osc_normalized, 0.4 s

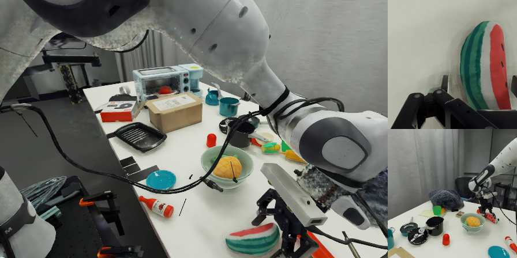R 485 -296 20, -46 19 -87, 37 93 0, 80. Camera 212 -412 470, 47 72 -50, 84 -55 0

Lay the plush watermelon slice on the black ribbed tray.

[-0.043, 0.018, 0.010, 0.016, 0.031, 0.002, -0.72]
